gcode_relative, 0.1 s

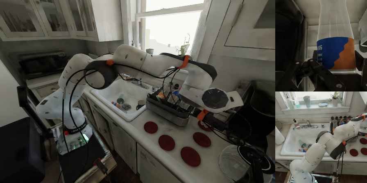R 644 -595 174, 82 -4 -56, 6 100 1, 66. Camera 0 -594 563, 58 61 -54, 73 -69 0

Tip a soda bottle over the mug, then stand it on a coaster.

G91 G1 X0.0 Y0.0 Z0.0 A0.0 B0.0 C0.2 S26.0
